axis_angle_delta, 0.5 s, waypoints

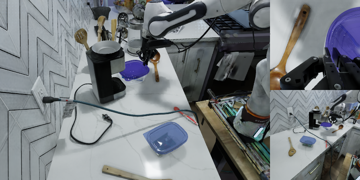R 479 -403 93, 10 1 -100, 97 23 10, 13. Camera 730 491 688, -15 -74 -66, -98 21 0

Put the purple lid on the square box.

position: 0.7 -0.8 -1.7; rotation: 0.21 -0.08 -0.97 3.3; gripper: 0.0
